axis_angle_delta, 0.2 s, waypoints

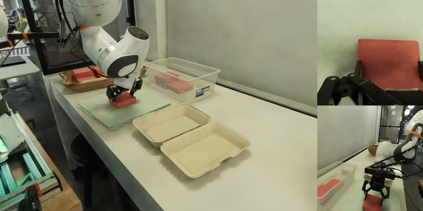R 452 54 30, 6 54 -84, 100 -10 0, 84. Camera 25 -689 409, 58 68 -45, 75 -66 -5

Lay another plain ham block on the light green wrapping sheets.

position: -0.1 -0.1 0.0; rotation: -0.81 0.39 0.44 0.9; gripper: 8.8
